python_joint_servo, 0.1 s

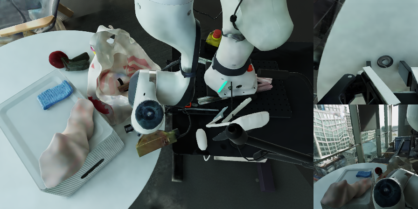R joints 24 21 12 -147 -58 152 154, 319 223 12, 14 -28 -95, 90 45 0, 48. Camera 243 514 777, 3 -45 -89, -100 -7 0
arm.servo_j([0.425, 0.372, 0.215, -2.557, -1.008, 2.660, 2.695])
arm.gripper.move(0.048)

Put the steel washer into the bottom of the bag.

arm.servo_j([0.431, 0.376, 0.213, -2.555, -1.009, 2.659, 2.699])
arm.gripper.move(0.047)
